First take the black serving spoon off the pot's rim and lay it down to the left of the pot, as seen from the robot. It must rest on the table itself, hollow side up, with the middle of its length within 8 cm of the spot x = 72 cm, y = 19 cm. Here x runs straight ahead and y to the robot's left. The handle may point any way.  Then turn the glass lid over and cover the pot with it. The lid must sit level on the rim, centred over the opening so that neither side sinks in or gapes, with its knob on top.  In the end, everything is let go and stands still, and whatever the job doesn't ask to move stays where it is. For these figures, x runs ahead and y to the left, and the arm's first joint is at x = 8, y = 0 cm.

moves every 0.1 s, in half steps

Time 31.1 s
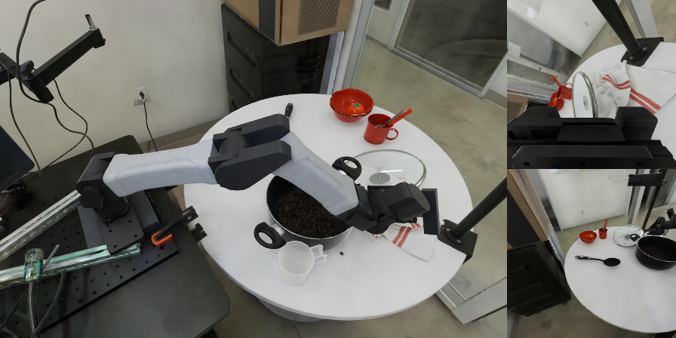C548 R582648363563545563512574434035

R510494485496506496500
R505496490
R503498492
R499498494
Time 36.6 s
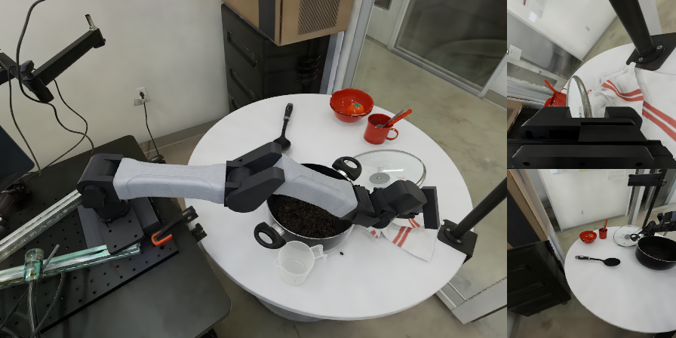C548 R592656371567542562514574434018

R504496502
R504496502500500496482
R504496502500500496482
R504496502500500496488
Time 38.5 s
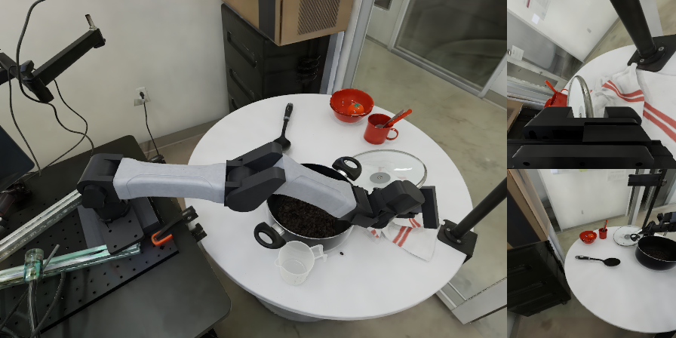C548 R592657372568540561516574435013

R500488500502500502490
R502482498502502500490
R504474496504504500490
R508466497504506498490
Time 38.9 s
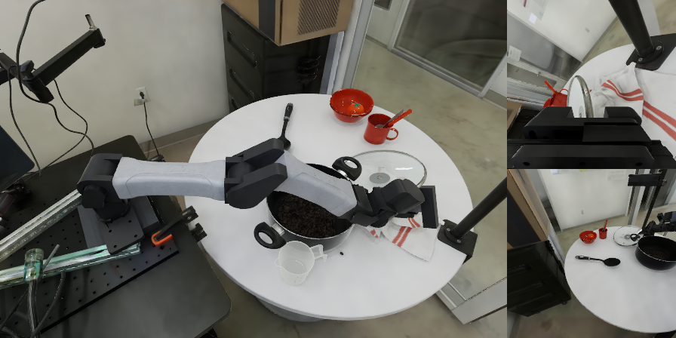C548 R592656371568542560513574434013

R514460497507508495490
R518452498509510493490
R524450497511514491490
R532444497513518489490
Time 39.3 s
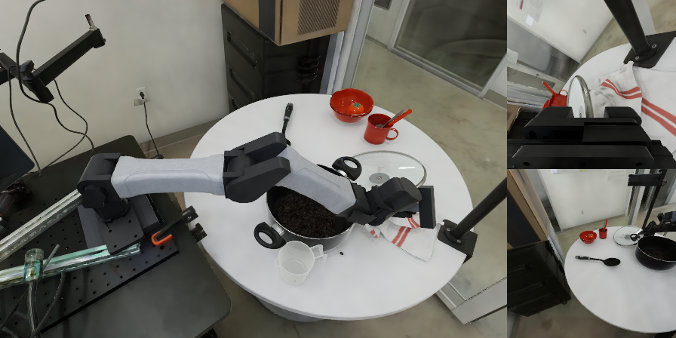C548 R591656371569543558510574434013

R538442498516522486490
R542436498516524484490
R548430499516526482490
R553426498514526479490
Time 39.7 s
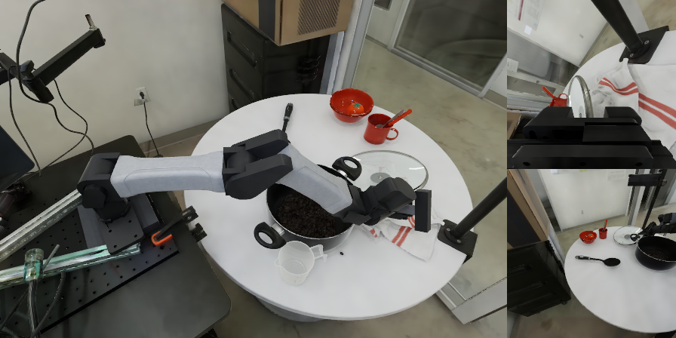C548 R591657372573542554503577436013

R557422496514528477490
R557418494514528477490
R559412490515530475490
R560408488515530475490
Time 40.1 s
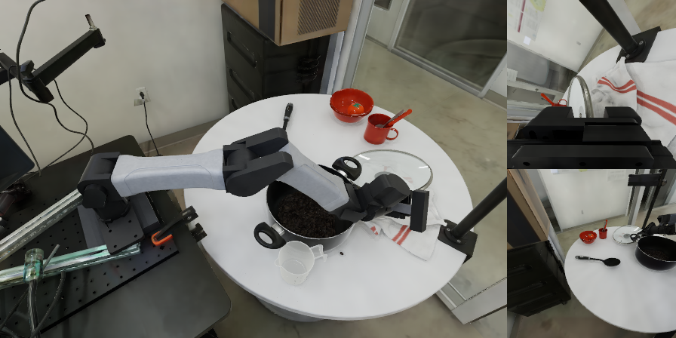C548 R593657373577541549498578438013

R562404486517530476490
R564400485517530476490
R564396483517532474490
R566394481517532472490
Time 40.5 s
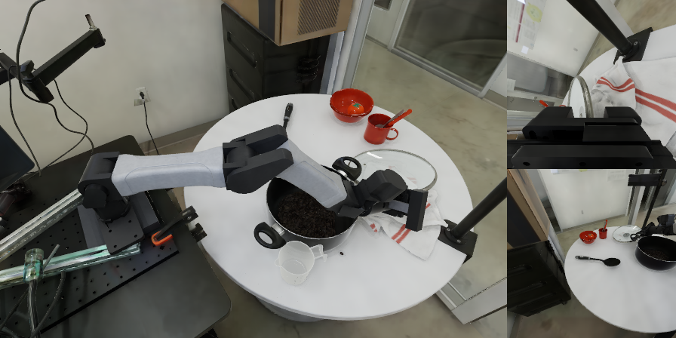C548 R594657374581541543492580440013

R563396478515528471490
R559396476513522471490
R555398478511518471490
R551400477511516471490
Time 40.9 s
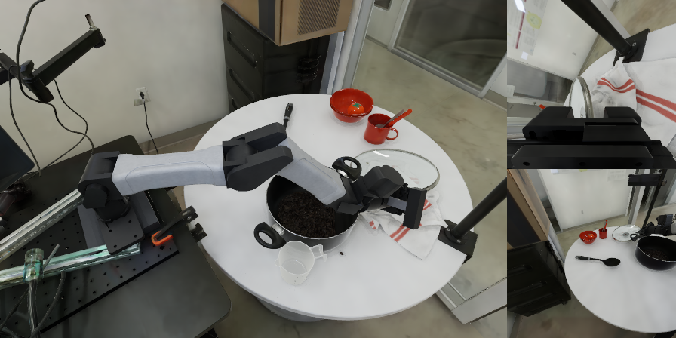C548 R595656375583540539489580441013

R551400477511514471490
R551400477511514471490
R547406477509512473490
R543414478505510474490
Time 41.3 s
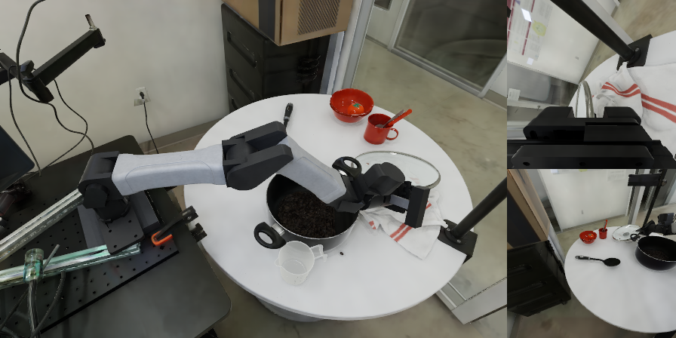C548 R598652375586536537490582444012

R534432479502508480490
R526442487504502482490
R523444492504500482490
R521446494504500482490
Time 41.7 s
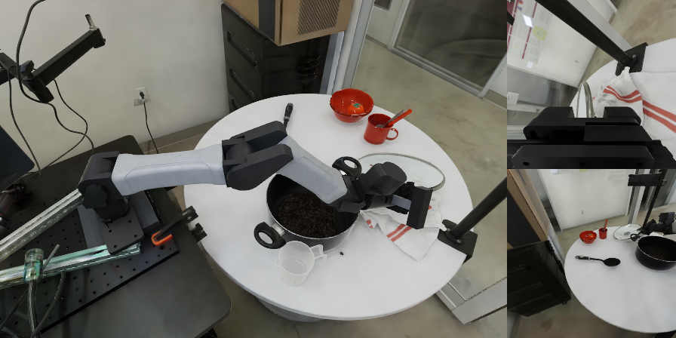C548 R599651373587535534489582444012

R520448498504498484490
R515452506503496486490
R508460517503494488490
R499474528503492492490
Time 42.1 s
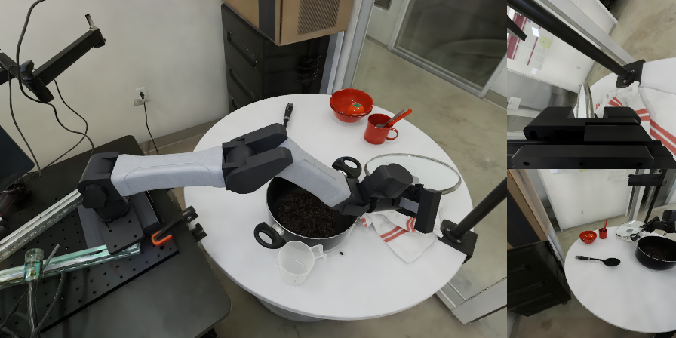C548 R603646368591529530492583444012

R492488535502490498490
R491496529502490500490
R489500527502490502490
R489500525502490502490
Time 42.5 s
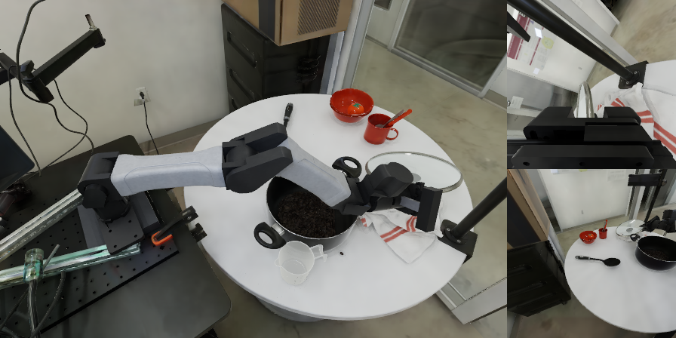C548 R603645369591528531493583445012

R492500521502492502490
R495502514
R498502504
R500502496
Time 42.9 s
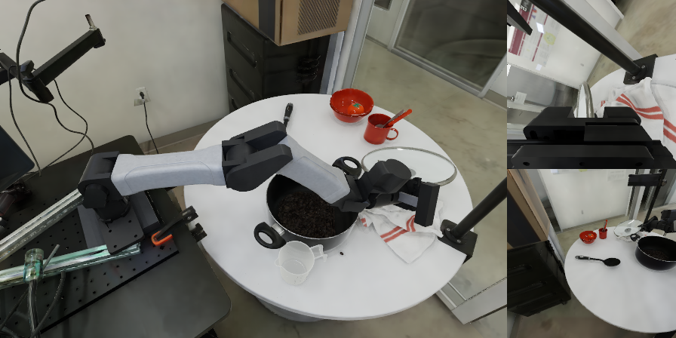C548 R602645372589528535496584445012

R501502490
R501502490
R501502492
R501504494
R499506494
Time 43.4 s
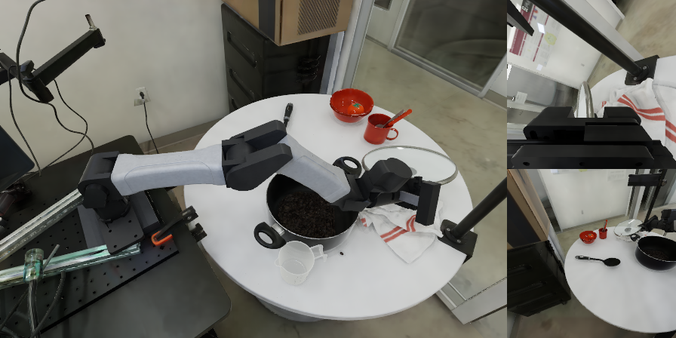C548 R602644372590527535496584445012

R498510496
R498510498
R498510500
R502496498
R508480497504502504490
R510464497504504504490
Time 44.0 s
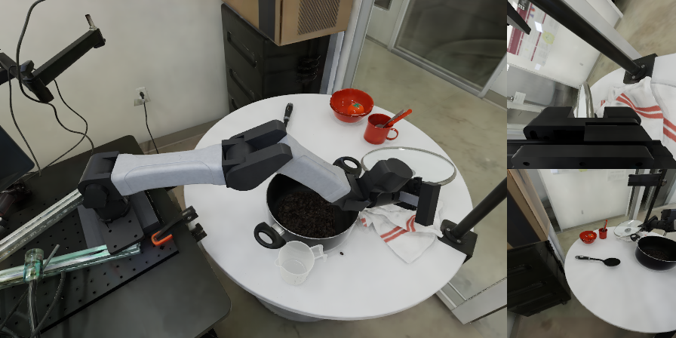C548 R602645372589530535494583445012

R516444500506504503490
R516420502508504501490
R516402500510504499490
R508390503504502500490
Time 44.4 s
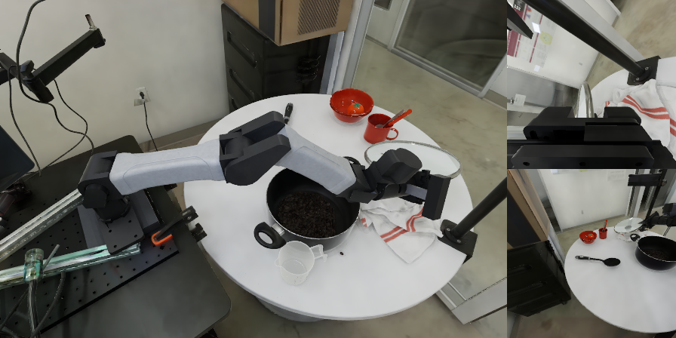C548 R603636373588531535491584447012

R498390504498498504490
R479404506483490510490
R461428506470482515490
R443462508459476522490
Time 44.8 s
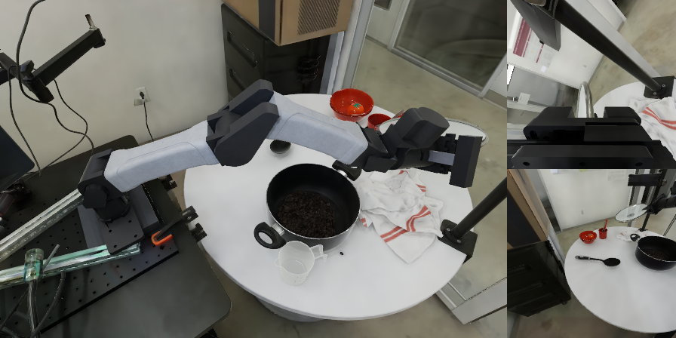C548 R604611372589530535495582442012

R427492510455472529490
R416514513450468533490
R407522520450464535490
R401518528450460535490
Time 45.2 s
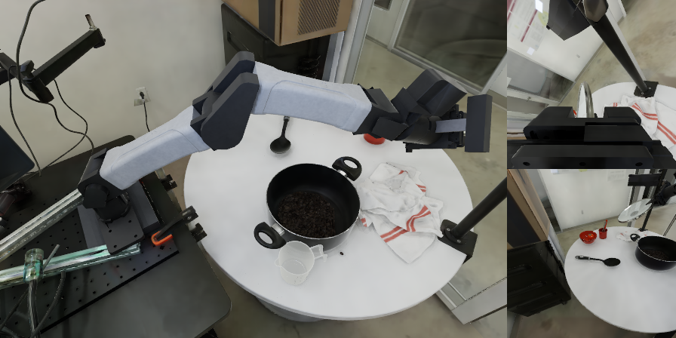C548 R596603372581546536494567426012

R396502531450458531490
R392486533453458527490
R390474529455456523490
R418486519466466517490
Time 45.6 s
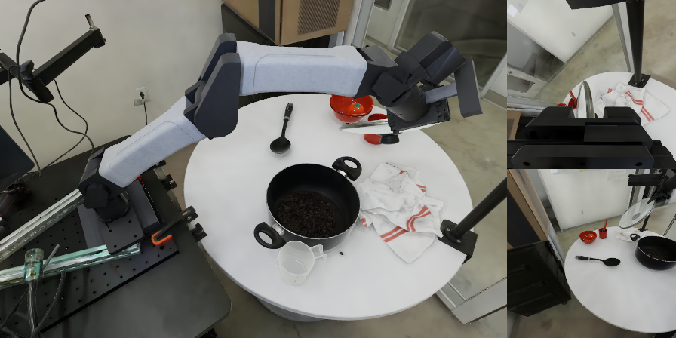C548 R584597377569561539502552414012

R416494513466468519490
R408508510461468522490
R421526504467472523490
R409530508463470526490
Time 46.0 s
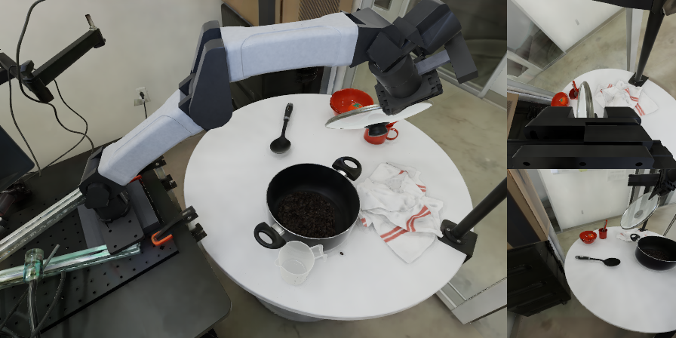C548 R576590379563567539511542410012

R398528513461466526490
R411528509465472524490
R402524512463468524490
R396522513461464524490
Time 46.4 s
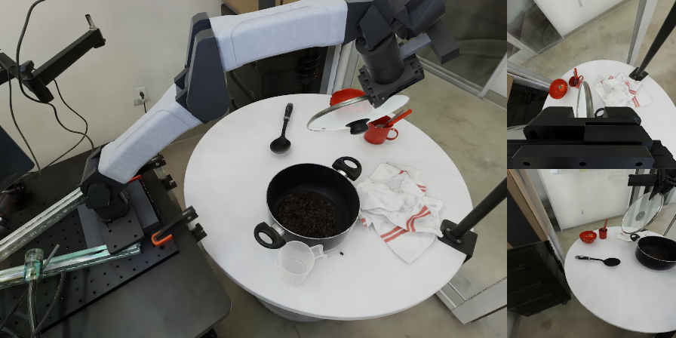C548 R566588383555575537520531407012

R411526505465470522490
R401526506463466522490
R395528507461464522490
R407534500463468522490
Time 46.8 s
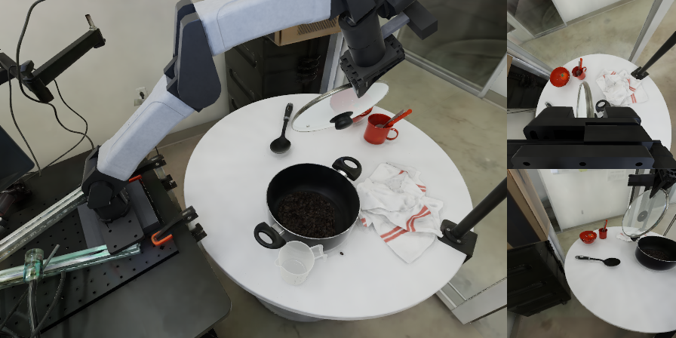C548 R556583387550579535531521408012

R399544503459466526490
R393556507457462530490
R406564498459468530490
R396564499455464529490
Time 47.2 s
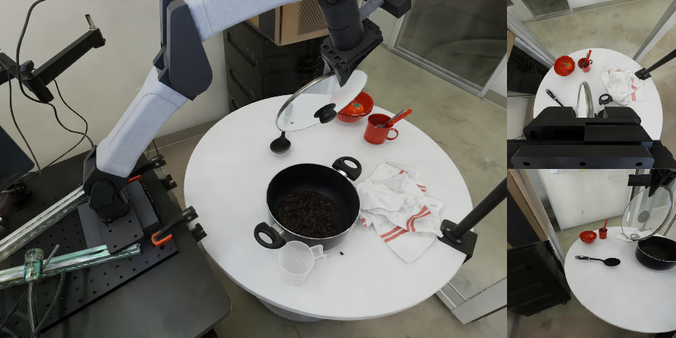C548 R547581393545583533543513411012

R387560500453462529490
R403560490455466527490
R398560495453462525490
R396562499449458525490
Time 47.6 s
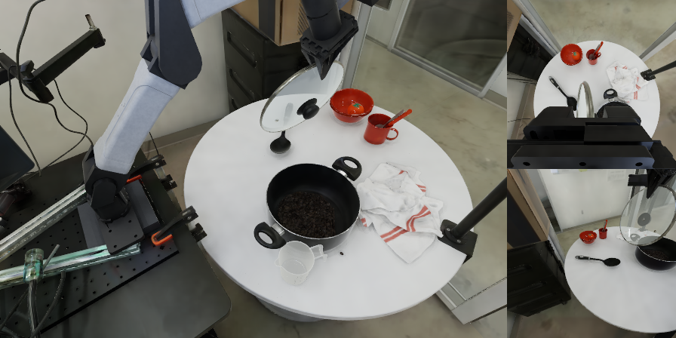C548 R537580399539587531555505416012

R413564487453466523490
R410566491450462521490
R406570494448458521490
R404576496442454516490
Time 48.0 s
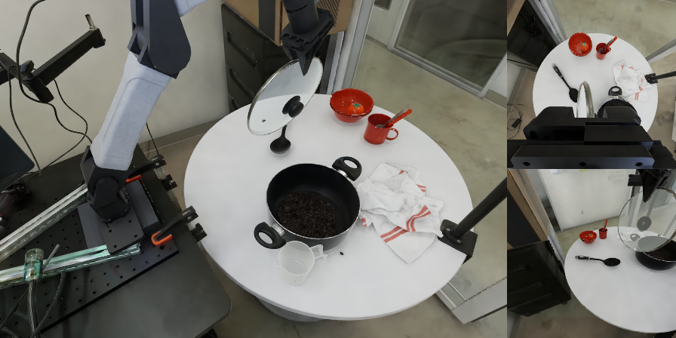C548 R527581405535590527566496425012

R401580504438450514490
R407588502436448511490
R422592500437448505490
R436600493436450501490
